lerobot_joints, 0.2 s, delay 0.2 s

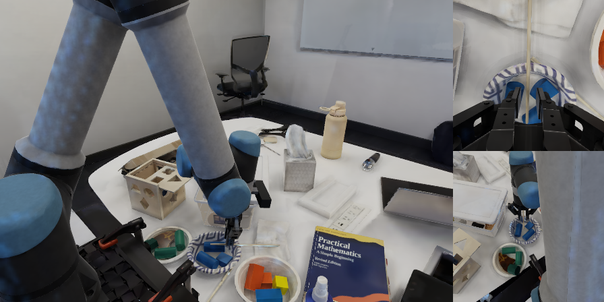R joints -205 -60 134 -156 -88 13, 410 -31 76, -12 9 -99, -62 -79 0, 20. Camera -28 -458 641, 64 63 -44, 69 -72 -3
{"j1.pos": -204.8, "j2.pos": -59.7, "j3.pos": 133.8, "j4.pos": -155.7, "j5.pos": -87.8, "j6.pos": 13.2, "grip.pos": 23}

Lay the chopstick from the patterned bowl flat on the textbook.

{"j1.pos": -204.6, "j2.pos": -55.8, "j3.pos": 133.9, "j4.pos": -159.7, "j5.pos": -87.7, "j6.pos": 13.4, "grip.pos": 24}
